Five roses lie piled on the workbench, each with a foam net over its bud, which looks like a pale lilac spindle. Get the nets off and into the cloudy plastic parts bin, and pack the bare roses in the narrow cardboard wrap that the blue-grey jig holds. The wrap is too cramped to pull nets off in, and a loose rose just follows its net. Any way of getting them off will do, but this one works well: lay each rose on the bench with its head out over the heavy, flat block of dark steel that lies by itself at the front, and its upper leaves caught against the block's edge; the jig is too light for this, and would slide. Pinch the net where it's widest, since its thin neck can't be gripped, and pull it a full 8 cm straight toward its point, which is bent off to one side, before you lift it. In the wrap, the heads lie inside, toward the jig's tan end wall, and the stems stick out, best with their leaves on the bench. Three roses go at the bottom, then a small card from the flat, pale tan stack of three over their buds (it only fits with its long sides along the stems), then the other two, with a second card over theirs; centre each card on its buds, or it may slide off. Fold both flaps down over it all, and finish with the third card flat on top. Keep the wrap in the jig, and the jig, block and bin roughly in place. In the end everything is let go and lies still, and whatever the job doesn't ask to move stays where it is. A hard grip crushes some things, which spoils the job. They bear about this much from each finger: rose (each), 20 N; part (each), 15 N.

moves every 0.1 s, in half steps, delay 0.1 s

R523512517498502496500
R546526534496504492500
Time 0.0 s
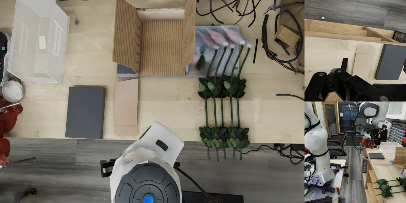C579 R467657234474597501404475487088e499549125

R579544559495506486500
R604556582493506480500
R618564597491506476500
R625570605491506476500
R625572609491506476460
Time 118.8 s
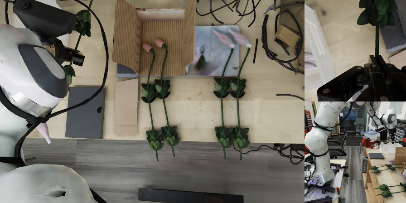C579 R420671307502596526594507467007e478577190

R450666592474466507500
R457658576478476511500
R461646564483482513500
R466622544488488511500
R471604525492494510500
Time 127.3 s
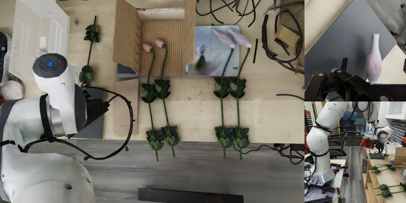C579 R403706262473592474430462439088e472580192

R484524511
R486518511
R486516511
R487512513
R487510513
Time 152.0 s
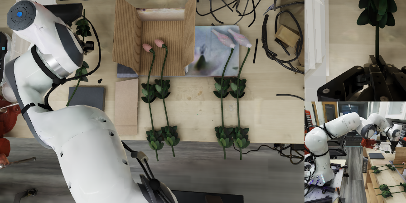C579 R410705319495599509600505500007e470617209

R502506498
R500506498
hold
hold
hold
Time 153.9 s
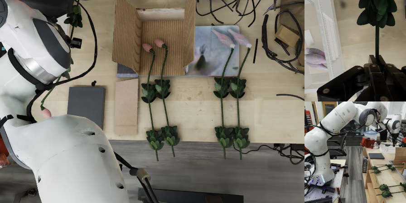C579 R410678317493598521597512477007e476593202

R590350398516566507500
R597360392517572513500
R605382381513582523500
R609400375511588532500
R611432373506592540500
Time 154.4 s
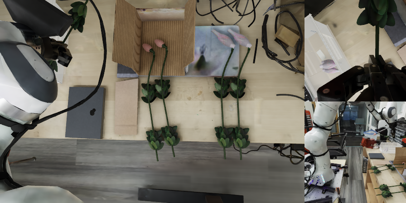C579 R421651304497594534578524442007e483567181

R611454375502594544500
R609480381498594548500
R605494385496594550500
R599508392494594554500
R595514394492594556500
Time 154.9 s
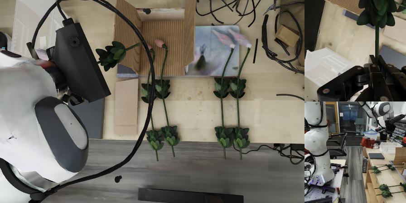C579 R438645284491592538518539410007e489553156

R596520396490592556500
R596524400488592555500
R600534408484592551500
R604542415480592547500
R611556433471590535500
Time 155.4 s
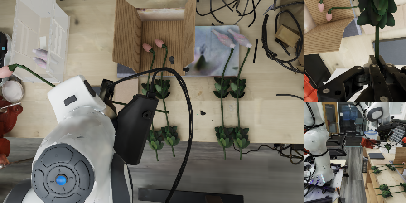C579 R455654268482592536454525415007e491549141

R616566449463590528500
R619576471457586516500
R617584485450584508500
R614598503448578496500
R609606519445574488500
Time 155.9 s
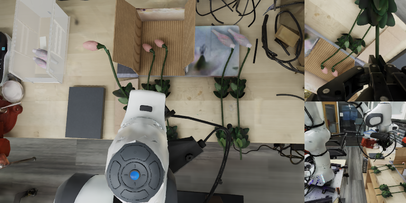C579 R475667259489597522417503444007e493550142

R591610530453562486500
R576608537459554486500
R556600536470540489500
R541590532478530491500
R529578529484520493500
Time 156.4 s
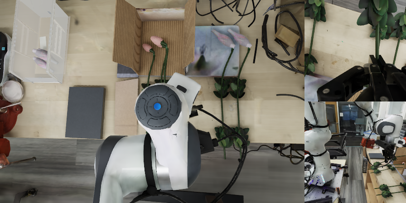C579 R490688260502600499403501476007e497555163

R521570525488512495500
R515564523492508496500
R513564523496506498500
R511562524
R509562522
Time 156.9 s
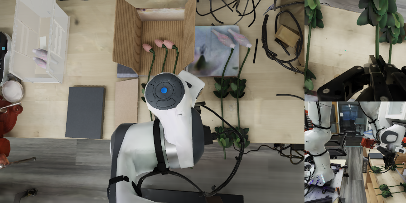C579 R492701262503600493402502482007e499561175

R507554522
R507546520
R509540520
R509536520
R511536518
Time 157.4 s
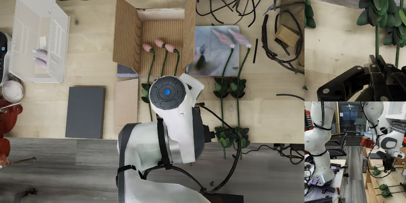C579 R492711262503600492402501482007e500565182

R511536518
R511526518
R511516518
R511506516
R513502515
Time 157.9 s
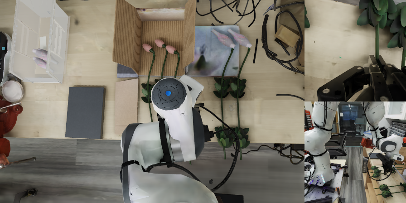C579 R492717263503600492402501483007e500568186

R511500512
R506500508
hold
hold
R500498496
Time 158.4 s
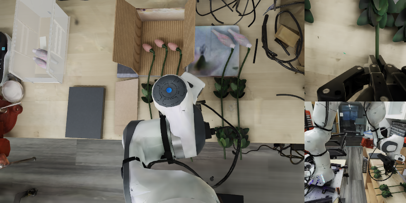C579 R493717265504600493401503483007e500569186

R500498494
R500498494
R500498496
hold
hold
hold
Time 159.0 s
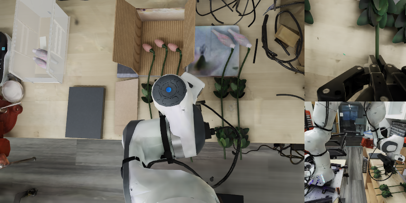C579 R493717265504600492401503483007e500569187

R500498500500500500522
R500498500500500500522
R500498500500500500521
R500498498500500500511
hold
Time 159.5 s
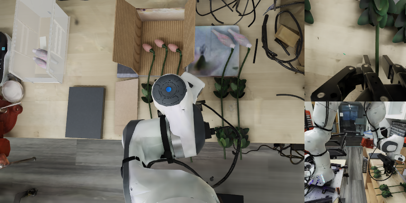C579 R493717265504600492401503483028e500569186

hold
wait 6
R498468500
R498440502
R488406507
R478384509502502500500
